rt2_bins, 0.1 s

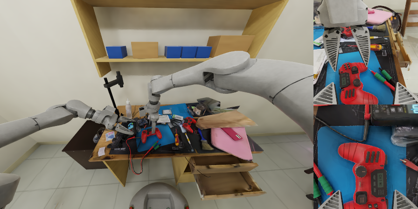R 515 59 97, -1 7 -100, 97 26 1, 77. L 462 190 168, 8 -83 -55, -100 -8 -2, 89. Base. Camera 59 25 647, 81 -1 -58, 0 -100 0

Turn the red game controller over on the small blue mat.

0 128 131 128 125 127 129 71 128 128 128 128 128 128 63 128 128 128
